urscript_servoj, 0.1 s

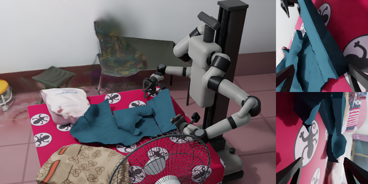R joints 50 12 42 -132 -65 -73 -14, 281 -207 56, 73 61 -31, 24 20 95, 63. L joints 48 85 34 -122 -21 -67 -17, 243 185 90, 4 -89 -46, -44 40 -81, 80. Camera 928 1435 1275, -28 -78 -56, -94 34 0
servoj([0.8676, 0.2119, 0.7408, -2.3069, -1.1335, -1.2678, -0.2369]) # right
rq_move(77) # right
servoj([0.8294, 1.4789, 0.5876, -2.1349, -0.3627, -1.1737, -0.3018]) # left
rq_move(28) # left

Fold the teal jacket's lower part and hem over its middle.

rq_move(76) # right
servoj([0.9034, 1.5568, 0.6793, -2.1189, -0.0056, -1.1068, -0.5935]) # left
rq_move(50) # left
